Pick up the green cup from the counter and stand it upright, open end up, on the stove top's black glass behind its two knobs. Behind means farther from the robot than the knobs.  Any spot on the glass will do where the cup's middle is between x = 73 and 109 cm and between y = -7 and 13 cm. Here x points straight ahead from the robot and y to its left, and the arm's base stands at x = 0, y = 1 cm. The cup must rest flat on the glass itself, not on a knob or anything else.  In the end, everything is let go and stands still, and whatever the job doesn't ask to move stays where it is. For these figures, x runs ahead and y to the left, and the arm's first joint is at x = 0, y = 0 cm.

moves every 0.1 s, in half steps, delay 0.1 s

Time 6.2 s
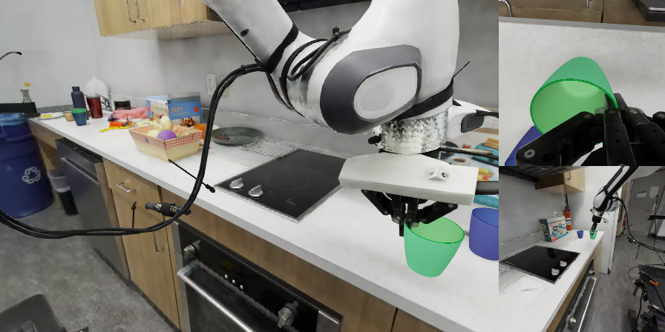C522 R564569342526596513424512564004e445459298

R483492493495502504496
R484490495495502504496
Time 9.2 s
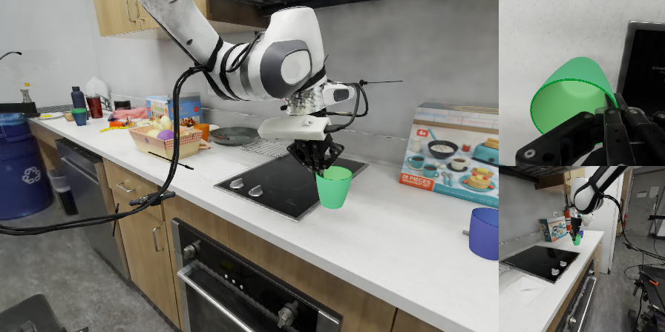C522 R539566393525596511424513564004e438461314

R485514602
R485514602
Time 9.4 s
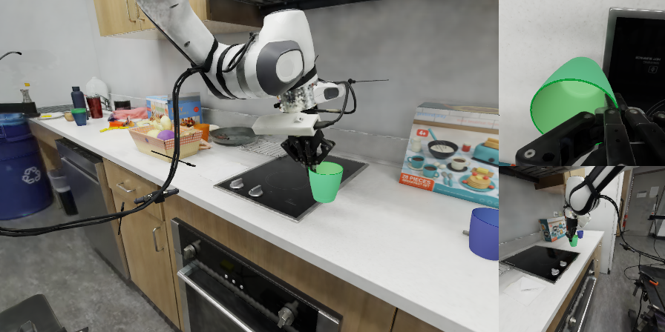C522 R536566400525596511424513564004e438463317

R486516604
R484516604
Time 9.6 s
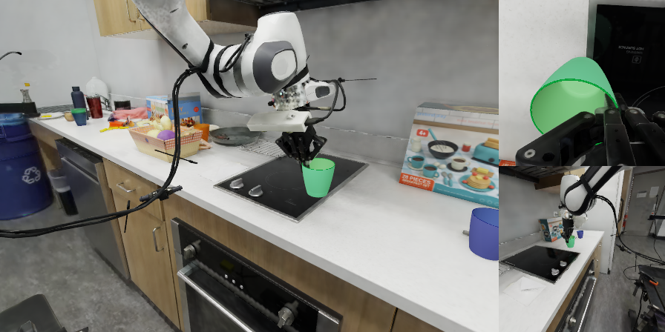C522 R533566407525596511424513564004e437464320

R484516604
R484518604
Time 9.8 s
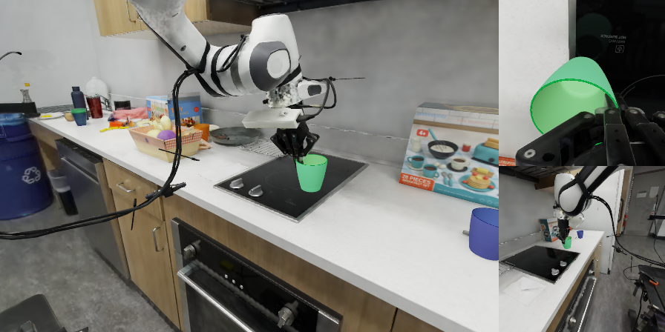C522 R531566414525596511424513564004e437466323

R484520604
R487522599
